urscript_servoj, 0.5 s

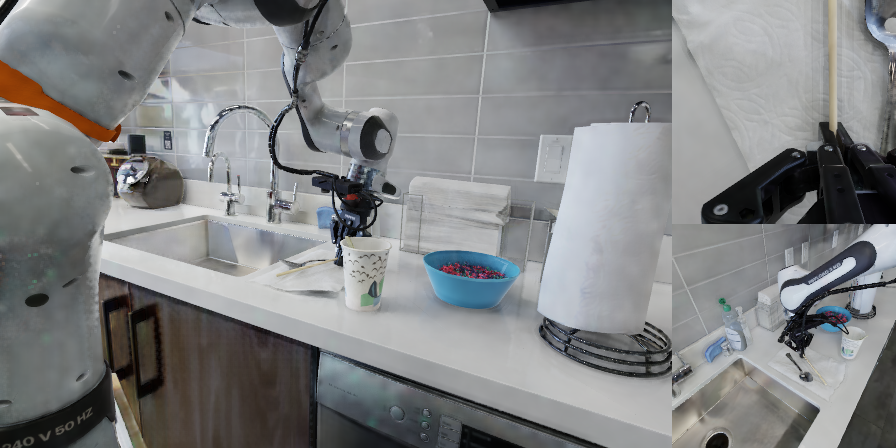R joints 7 32 14 -97 0 113 22, 554 221 19, -32 2 -95, 6 100 0, 5. Camera 6 -419 294, 62 75 -22, 77 -63 3
servoj([0.1226, 0.5590, 0.2413, -1.6908, 0.0078, 1.9663, 0.3894])
rq_move(240)

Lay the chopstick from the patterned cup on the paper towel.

servoj([0.1189, 0.5338, 0.2442, -1.6717, 0.0033, 1.9230, 0.3829])
rq_move(190)
